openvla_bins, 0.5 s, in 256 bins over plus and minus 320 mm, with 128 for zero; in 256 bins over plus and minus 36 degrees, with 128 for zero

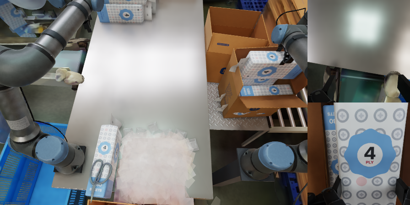R 672 -237 1107, 0 45 89, -2 -89 45, 74. L -344 -415 1124, 1 44 90, 13 89 -44, 88. Camera 1415, -1 -44 -90

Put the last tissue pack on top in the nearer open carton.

128 133 139 128 128 128 97 128 128 128 128 128 128 255
